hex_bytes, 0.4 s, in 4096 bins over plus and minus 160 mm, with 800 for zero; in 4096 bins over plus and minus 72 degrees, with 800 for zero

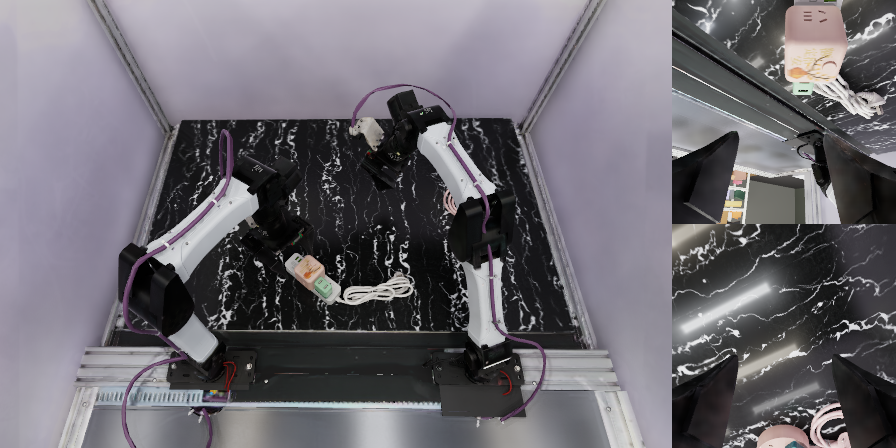R 111 812 613, -44 87 22, 41 -2 91, 77. L -103 781 356, 12 98 -13, 67 2 74, 73. Camera 955, -1 87 50, 100 2 0

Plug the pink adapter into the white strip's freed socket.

8008008008008008001C78008087FE800800800276
